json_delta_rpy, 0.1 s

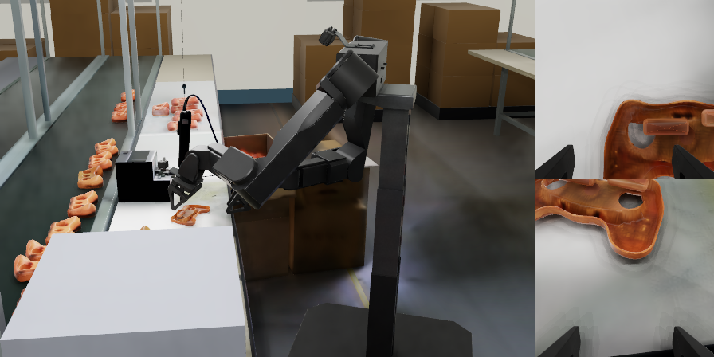R 502 63 19, 76 21 -61, 27 -96 0, 55. L 625 185 66, 41 -1 -91, -5 -100 -1, 59. Base. Camera -126 1826 797, 26 -90 -34, -96 -27 0

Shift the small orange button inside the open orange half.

{"right": {"position": {"x": 1.5, "y": 0.1, "z": 3.1}, "rotation": {"roll": 0.2, "pitch": -0.3, "yaw": 0.0}, "grip": 0.56}, "left": {"position": {"x": -0.1, "y": -8.7, "z": 0.4}, "rotation": {"roll": -0.2, "pitch": -0.1, "yaw": -0.2}, "grip": 0.54}}
